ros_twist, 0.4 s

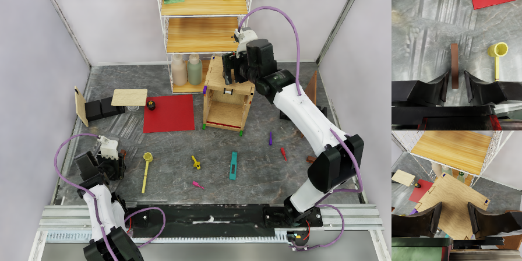R 434 -101 289, 82 34 -45, 38 -92 0, 70. L 190 337 23, 74 -13 -66, -16 -99 1, 39. Camera -189 12 955, 50 2 -87, 0 -100 -3

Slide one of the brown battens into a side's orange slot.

right_twist: {linear: {x: 0.000, y: 0.000, z: 0.000}, angular: {x: 0.00, y: 0.00, z: 0.00}}
right_gripper: {position: 0.070}
left_twist: {linear: {x: 0.001, y: 0.000, z: 0.001}, angular: {x: 0.00, y: 0.01, z: -0.01}}
left_gripper: {position: 0.040}
